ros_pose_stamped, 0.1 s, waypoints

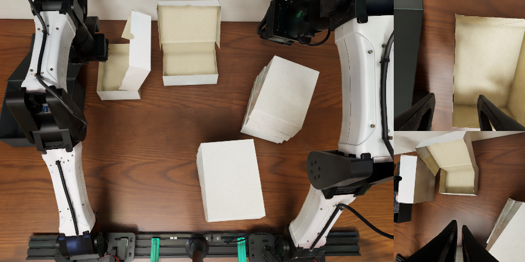R 463 -142 324, 41 44 -80, 17 -90 -41, 3. L 523 301 102, 16 0 -99, 6 -100 1, 45. Camera 66 13 790, 33 -3 -94, 1 -100 3
right_pose: {position: {x: 0.4626, y: -0.1420, z: 0.3242}, orientation: {x: -0.948, y: -0.036, z: -0.222, w: 0.223}}
right_gripper: {position: 0.0032}
left_pose: {position: {x: 0.5232, y: 0.3008, z: 0.1022}, orientation: {x: 0.996, y: 0.031, z: 0.079, w: 0.004}}
left_gripper: {position: 0.0446}

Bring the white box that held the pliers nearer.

right_pose: {position: {x: 0.4619, y: -0.1427, z: 0.3252}, orientation: {x: -0.948, y: -0.036, z: -0.225, w: 0.223}}
right_gripper: {position: 0.0042}
left_pose: {position: {x: 0.5217, y: 0.3057, z: 0.0980}, orientation: {x: 0.997, y: 0.033, z: 0.076, w: 0.000}}
left_gripper: {position: 0.0445}
